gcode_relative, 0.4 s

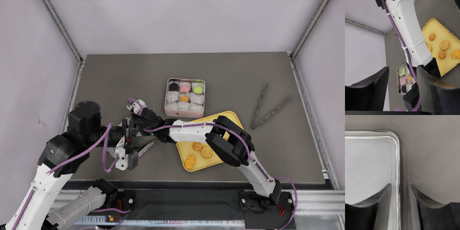R 314 189 35, 57 55 -61, 70 -72 0, 28. L 132 97 358, 9 -96 -27, -62 16 -77, 45. Camera -159 13 965, 49 4 -87, 1 -100 -4

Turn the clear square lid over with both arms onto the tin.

T1 G91 G1 X0.8 Y0.1 Z-9.8 A0.0 B0.0 C0.0 S27.5
T2 G91 G1 X0.0 Y0.0 Z0.0 A0.0 B0.0 C0.0 S45.0
